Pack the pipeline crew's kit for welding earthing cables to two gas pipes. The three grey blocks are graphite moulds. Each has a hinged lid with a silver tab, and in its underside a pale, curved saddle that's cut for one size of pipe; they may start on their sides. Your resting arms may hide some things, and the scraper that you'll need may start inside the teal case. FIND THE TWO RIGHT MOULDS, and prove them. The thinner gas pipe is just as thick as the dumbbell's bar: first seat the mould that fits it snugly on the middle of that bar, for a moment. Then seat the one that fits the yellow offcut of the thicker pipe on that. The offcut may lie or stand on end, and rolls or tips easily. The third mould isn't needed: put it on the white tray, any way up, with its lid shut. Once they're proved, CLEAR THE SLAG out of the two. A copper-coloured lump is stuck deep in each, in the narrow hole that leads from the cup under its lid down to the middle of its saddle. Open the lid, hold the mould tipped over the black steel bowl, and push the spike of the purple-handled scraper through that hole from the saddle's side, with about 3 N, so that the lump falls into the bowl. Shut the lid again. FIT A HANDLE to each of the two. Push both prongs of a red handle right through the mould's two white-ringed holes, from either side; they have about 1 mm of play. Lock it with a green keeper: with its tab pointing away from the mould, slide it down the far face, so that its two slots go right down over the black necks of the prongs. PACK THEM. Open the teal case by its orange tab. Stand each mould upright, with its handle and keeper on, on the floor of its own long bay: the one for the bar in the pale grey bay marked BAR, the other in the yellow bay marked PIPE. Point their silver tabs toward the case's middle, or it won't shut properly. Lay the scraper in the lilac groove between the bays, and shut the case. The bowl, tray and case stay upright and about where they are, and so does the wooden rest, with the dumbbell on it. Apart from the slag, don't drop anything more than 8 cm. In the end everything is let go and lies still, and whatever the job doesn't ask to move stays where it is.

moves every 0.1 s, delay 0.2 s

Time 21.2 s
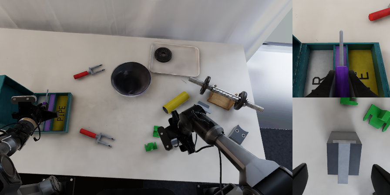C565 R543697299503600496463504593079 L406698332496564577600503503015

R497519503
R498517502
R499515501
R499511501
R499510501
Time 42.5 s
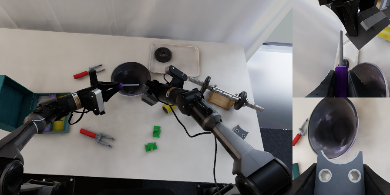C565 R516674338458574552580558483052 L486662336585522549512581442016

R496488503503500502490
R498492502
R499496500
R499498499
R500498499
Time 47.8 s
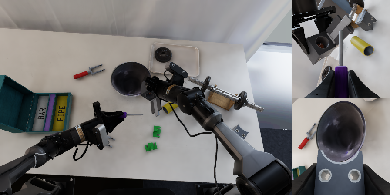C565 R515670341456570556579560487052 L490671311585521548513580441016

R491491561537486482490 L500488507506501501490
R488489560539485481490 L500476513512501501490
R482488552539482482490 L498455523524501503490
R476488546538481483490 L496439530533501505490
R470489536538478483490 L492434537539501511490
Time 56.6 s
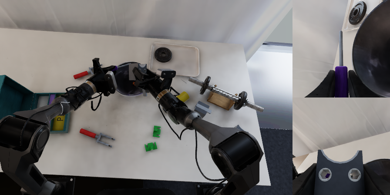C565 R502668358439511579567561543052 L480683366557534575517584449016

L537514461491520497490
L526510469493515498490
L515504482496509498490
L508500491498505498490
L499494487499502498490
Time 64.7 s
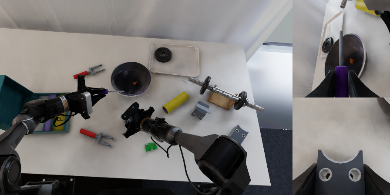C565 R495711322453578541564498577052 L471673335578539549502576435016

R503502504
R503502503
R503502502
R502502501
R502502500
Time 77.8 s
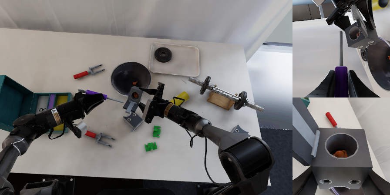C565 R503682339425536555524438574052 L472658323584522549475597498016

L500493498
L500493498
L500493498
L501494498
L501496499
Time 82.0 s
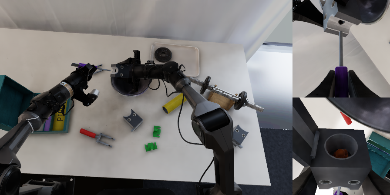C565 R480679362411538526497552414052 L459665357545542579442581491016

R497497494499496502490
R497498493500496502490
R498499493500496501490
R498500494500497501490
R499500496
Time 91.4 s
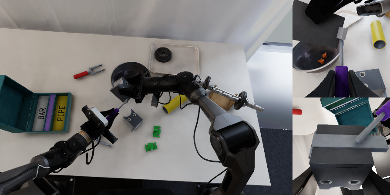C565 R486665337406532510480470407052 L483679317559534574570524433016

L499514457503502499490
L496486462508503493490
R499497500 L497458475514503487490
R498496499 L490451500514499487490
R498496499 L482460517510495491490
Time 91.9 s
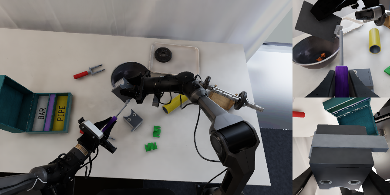C565 R487666337407534511479472406052 L481676309557521579577518439016

R498496499 L471484529503492499490
R498496499 L468500534498491504490
R498497499 L461515533492490508490
R498497499 L456525532488489510490
R498497499 L449532527485488510490
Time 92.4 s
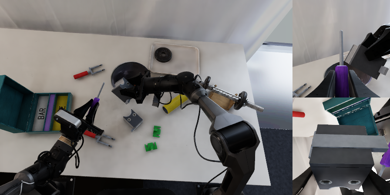C565 R487666337406534511479472406052 L465659322542503591590511458016

R499498499 L445535522483488510490
R499498499 L442536514482487508490
R499499499 L440537509481486507490
L437538502481486506490
L436539497480485505490
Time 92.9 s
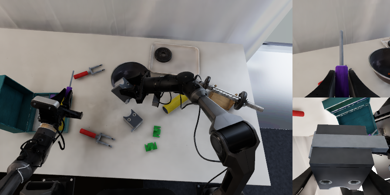C565 R487666337406533511479471407052 L438666333517517597597513481016

L442549492477487502490
L446558489474488499490
L463571490472493495490
L479578491471498492490
L495570493475502493490
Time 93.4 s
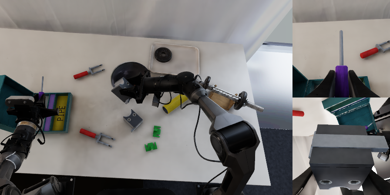C565 R486666337406533511479471407052 L409679333492539592599510505016

L503558494480504495490
L506539495486505498490
L507525496490505500490
L507517496492505501490
L507515496493505502490
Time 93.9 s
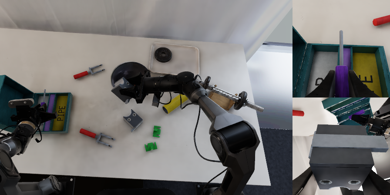C565 R486666337406533511479471407052 L404698331494558581600501507016

L508516496493505502490
L508516496493505502490
L506513496494505502490
L505508498496504502490
L503503499498503501490
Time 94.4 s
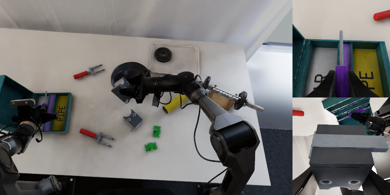C565 R486666337406533511479471407052 L405701331494561579600501506016

L502501500
hold
hold
hold
L501506501501499500490
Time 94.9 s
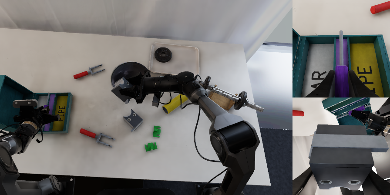C565 R486666337406533511479471407052 L406702330496564577600503502016

L501511501502499501490
L502512501503499501490
L502508499503499500490
L502504499
L502501499
L502504498
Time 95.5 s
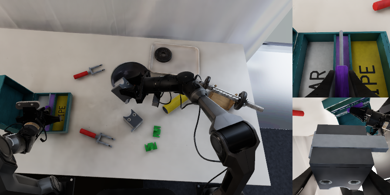C565 R486666337406533511479471407052 L406706331495562578600504503016

L503507498
L503507498
L502507498
L502508498
L502508498
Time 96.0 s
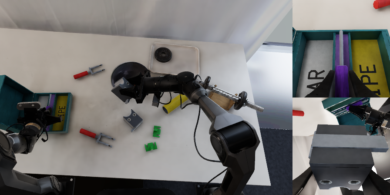C565 R486666337406533511479471407052 L406708331495562578600504503016

L502504498
L502501498
L502501497
L502501497
L502501497
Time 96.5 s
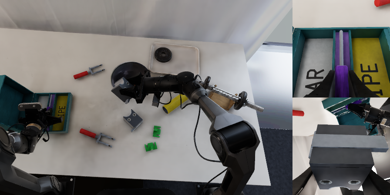C565 R486666337406533511479471407052 L406710331495562579600504503016

L502501497
L502501498
L501501498
L501502498
L501501499
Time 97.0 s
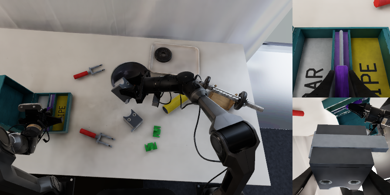C565 R486666337406533511479471407052 L406710331495561579600503504016

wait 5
L500500499
L500499499
L500499499499500501520
L500499499499500500520
L500498500500500500514
L498495502
L498494503
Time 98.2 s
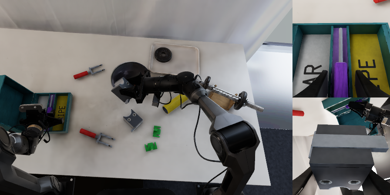C565 R486666337406533511479471407052 L407711330495563578600503503033

L499495503
L499482503
L500468503
L502459505499491495518
L503456509496482490518
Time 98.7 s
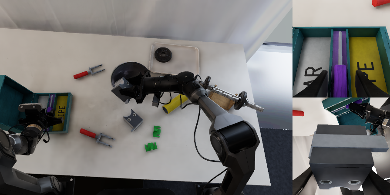C565 R486666337406533511479471407052 L407707330496562579600503503034

L512472508492472481509
L519489505489467476500
L530504497485465473500
L538509492484465472500
L548511483481466472500
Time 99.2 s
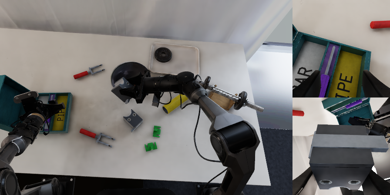C565 R486666337406533511479471407052 L413695333487570570594486531051

L555512476479466473500
L561514466475468477500
L564515459472470480500
L560518452470474486500
L556520449468476490500
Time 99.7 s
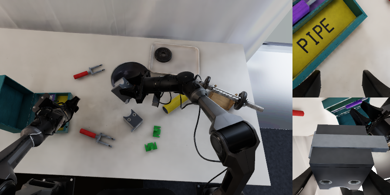C565 R486666337406533511479471407052 L435700323490591540562474574051

L543516457473482495500
L531512466479487498500
L517507480488493500500
L508504490493496500500
L502502496496498500500
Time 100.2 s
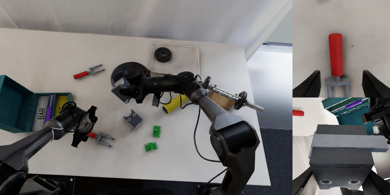C565 R486666337406533511479471407052 L453706306494600505538497593051

L501501499
L501502499
L501502499
hold
hold
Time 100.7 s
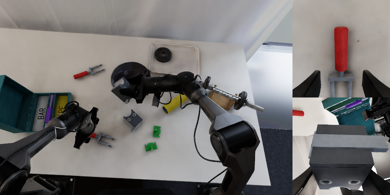C565 R486666337406533511479471407052 L455706305494600502536500593051

hold
hold
hold
L500509500
L501517501500501499500
L501518501
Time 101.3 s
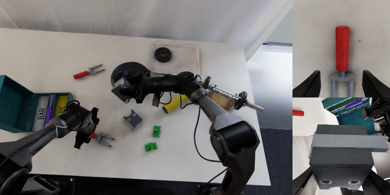C565 R486666337406533511479471407052 L455707304494600500535502594051

L501518501
L500516500501500498500
L499515499
L499511499
L499510500
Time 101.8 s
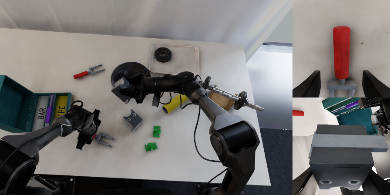C565 R486666337406533511479471407052 L455713305495600499536502593051

L499510500
L498511499
L498511499
L498509499
L498506499
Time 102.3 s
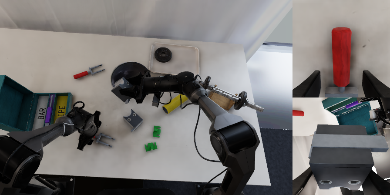C565 R486666337406533511479471407052 L455717305496600499536502593051

L498503499
L498503498
L498502498
L499502499500500500460
L499501500500500500460
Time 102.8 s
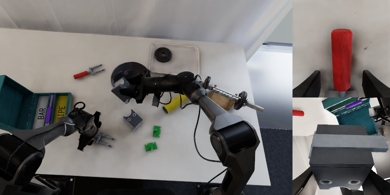C565 R486666337406533511479471407052 L455718305496600500536502593051

L500500500500500500464
L500500499500500500481
L500500500500500500481
L500500500500500500481
hold
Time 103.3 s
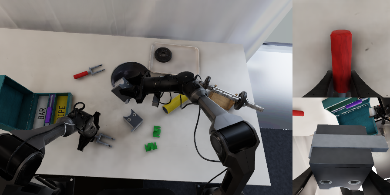C565 R486666337406533511479471407052 L455718304496600500536502593020

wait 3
R499501497506497498490 L500486499
R498502493513494495490 L500472500
R498505489524489492490 L500463501
R498507485532485489490 L501460502
R499506484537482488490 L501472503
R500506484539481488490 L501483503
R501506486539480489490 L501490503
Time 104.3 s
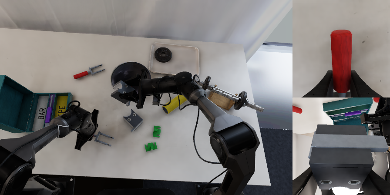C565 R485667334408538507491496401052 L455710304496600499536502593020

R502506488540480489490 L501492504
R503506489539480489490 L502492505
R503505490539479489490 L502492505
R504506490539479489490 L501494504
R505506492539478490490 L500496502
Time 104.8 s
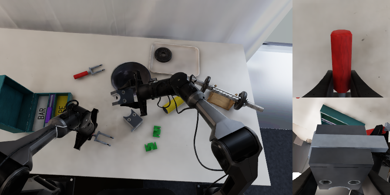C565 R485670327413549502523544413052 L455707304496600499536503593020

R505506493539477490490
R506507494538477489490
R506508495537476489490
R507508495537476489490
R507508497537475489490
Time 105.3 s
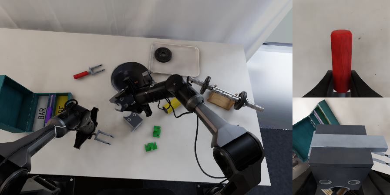C565 R486672322420559500554572457052 L455706304496600500536502593020

R507508498537474490490
R507508499537473490490
R507509500536473489490
R507509501536472489490
R507509501535472489490
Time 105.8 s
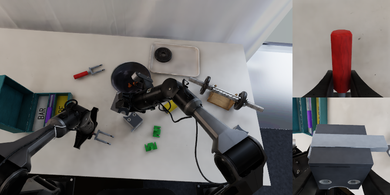C565 R488676319428570500569571515052 L455706304496600500536502593020

R507508502535471489490 L501500504496497492490
R506507503534471489490 L502500508492493484490
R506506503534470489490 L504495521493490472490
R506506504534470489490 L507492531496488464490
R506505505533469489490 L503486542504489463490
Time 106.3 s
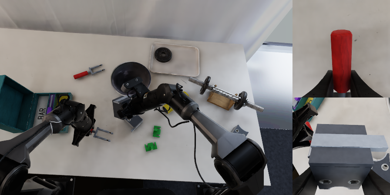C565 R490680318438579502559544568052 L454705307506600497531501595020

R505504505533469489490 L498481549511489465490
R505502506532469490490 L502482537511492476490
R504501506531469490490 L508484524508495485490
R503500507526475492490 L516488509503498492490
R503499507521481493490 L519491501500499495490
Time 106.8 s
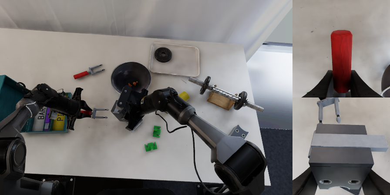C565 R492682318448585508523505597052 L454698324547588508513484598020

R502498507514490496490 L515494499499500497490
R502497506509495499490 L511496499
R501497506506499500490 L507497500
R501497506506500500490 L505497500
R501497507505500501490 L505497500
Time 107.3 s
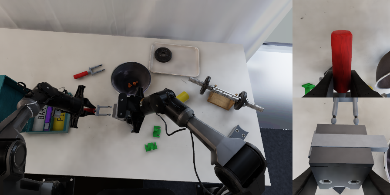C565 R493683318452587511502488599052 L458696325551586509512482598020

R501496507505500501490 L505498500
R500497505504500501490 L504498500
R500498503 L503499500
R501499502
hold
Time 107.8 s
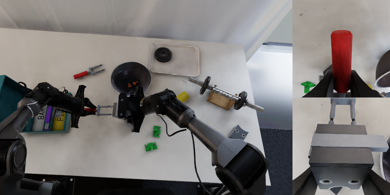C565 R492682319452586514502485599052 L459695325552585509512482598020

hold
hold
L503506500499500498490
L505511500499500497490
L505513500498500497490
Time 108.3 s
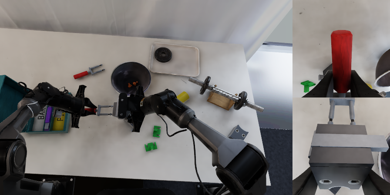C565 R493682320452586515501484599052 L459695325552585509512482598020

L506515498498501498490
L506515497498500499490
L506514497498500499490
L506510497
L507506496
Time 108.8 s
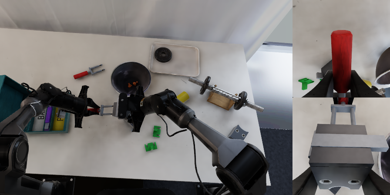C565 R493682320452586515501484599052 L462696326556583509511482598020

L504505496
L501505497
L499506498
L498506498
L498505498
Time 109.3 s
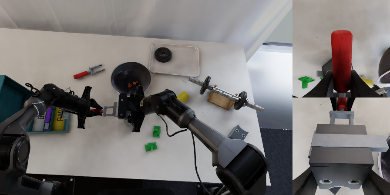C565 R493682320452586515501484599052 L465697325557582508511483598020

L498505498
L498505499
L499503499
L499502499
L500502499
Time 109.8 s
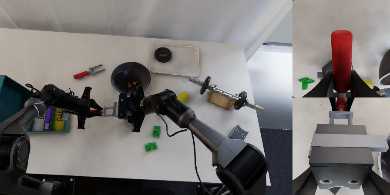C565 R493682320452586515501484599052 L465698325556582508511483598020

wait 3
L502500499
L503499499
L503499499
hold
L503497499
L505496499
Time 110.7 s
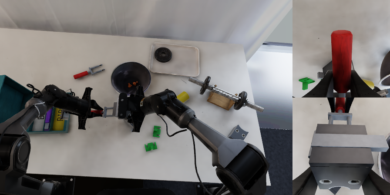C565 R493682320452586515501484599052 L465698324556583507511484598020

L506495499
L506493500
L506492500
L506491501
L507491501
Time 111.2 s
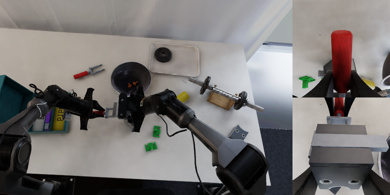C565 R493682320452586515501484599052 L467698323556583506510486598020

L508491500
L507491501
L507490501
L508490501
L507490502502502500490
